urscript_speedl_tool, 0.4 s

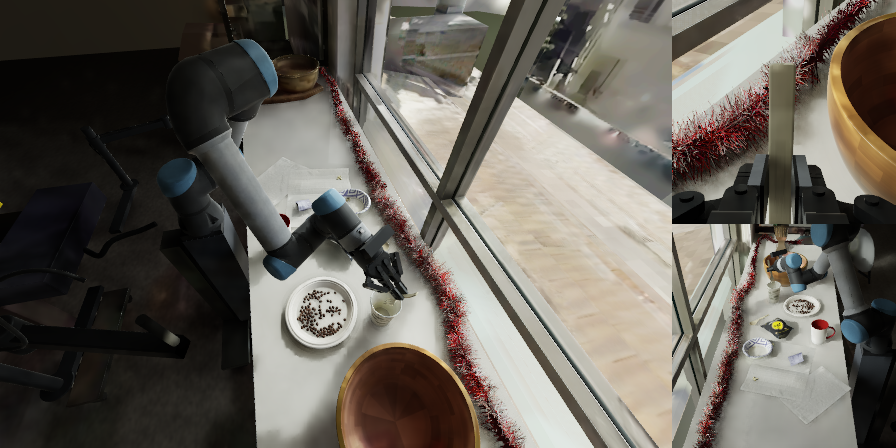R 159 625 299, 63 54 -56, -66 0 -75, 11. Camera 836, 0 77 64, 100 0 0

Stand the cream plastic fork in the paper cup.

speedl(in_tool([-0.056, 0.000, 0.028, 0.00, 0.00, 0.00]), a=5)
rq_move(254)
